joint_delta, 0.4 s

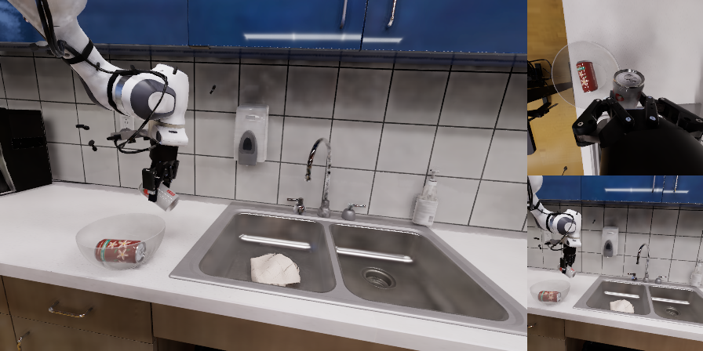R joints 19 22 -21 -109 23 130 74, 637 29 153, 6 18 -98, 100 -4 5, 58. Camera 27 -340 384, 97 11 -23, 13 -99 6

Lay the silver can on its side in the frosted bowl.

R635441459371270590690460
